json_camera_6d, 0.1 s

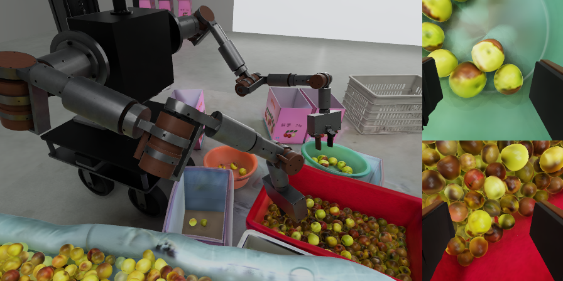R 256 249 835, 33 78 53, 41 38 -83, 55. L 496 21 1131, 11 96 26, -93 19 -32, 56. Base. Camera 952, 0 -83 -56
{"right": {"position": [0.256, 0.249, 0.835], "rotation": [0.850, -0.489, 0.197, 0.412, 0.382, -0.827], "gripper": 0.055}, "left": {"position": [0.496, 0.021, 1.131], "rotation": [0.355, 0.207, -0.912, -0.928, 0.193, -0.317], "gripper": 0.056}, "base": [0.000, 0.000, 0.000]}

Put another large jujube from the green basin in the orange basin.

{"right": {"position": [0.258, 0.252, 0.841], "rotation": [0.839, -0.508, 0.196, 0.422, 0.380, -0.823], "gripper": 0.055}, "left": {"position": [0.499, 0.025, 1.130], "rotation": [0.367, 0.198, -0.909, -0.923, 0.196, -0.330], "gripper": 0.054}, "base": [0.000, 0.000, 0.000]}
